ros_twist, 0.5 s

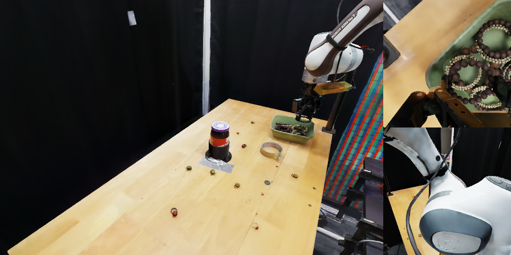R 459 -267 81, -3 -1 -100, 58 82 -2, 62. Camera 357 658 484, 55 -67 -50, -78 -63 -1

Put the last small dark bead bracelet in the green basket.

twist: {linear: {x: -0.003, y: -0.001, z: -0.029}, angular: {x: 0.00, y: -0.01, z: 0.00}}
gripper: {position: 0.022}
